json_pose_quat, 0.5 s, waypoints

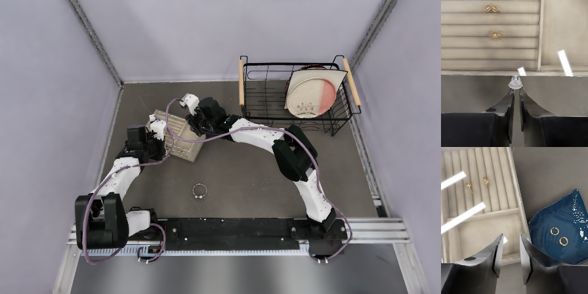R 394 158 123, 49 71 -51, 83 -56 1, 26. L 304 282 85, 67 -26 -70, -37 -93 0, 9. Camera -160 18 946, 48 3 -88, 0 -100 -3
{"right": {"position": [0.394, 0.158, 0.123], "rotation": [0.229, -0.767, -0.408, -0.439], "gripper": 0.026}, "left": {"position": [0.304, 0.282, 0.085], "rotation": [0.071, 0.906, -0.172, 0.381], "gripper": 0.009}}

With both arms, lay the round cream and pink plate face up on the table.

{"right": {"position": [0.396, 0.144, 0.159], "rotation": [0.212, -0.776, -0.423, -0.417]}, "left": {"position": [0.262, 0.301, 0.105], "rotation": [0.074, 0.907, -0.177, 0.376], "gripper": 0.008}}
